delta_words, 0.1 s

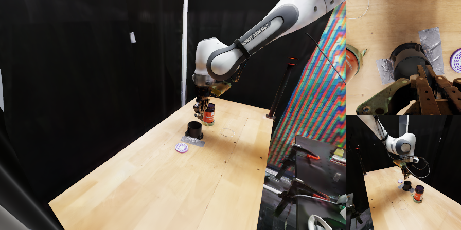R 139 365 608, 0 100 -4, -60 -3 -80, 7. Camera 498, 0 50 86, 100 0 0

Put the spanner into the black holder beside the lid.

R left 13 down 6 away 17 tipaway 2 cw 2 close 7
